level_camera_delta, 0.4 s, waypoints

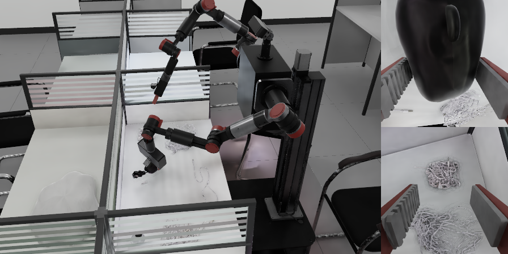R -184 1029 1764, -40 91 5, 16 1 99, 46. L -175 1213 1455, 3 90 44, -73 -28 63, 56. Camera 1275, 0 56 83, 100 0 0

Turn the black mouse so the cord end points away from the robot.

R500500500500500500501 L546502484500556500459
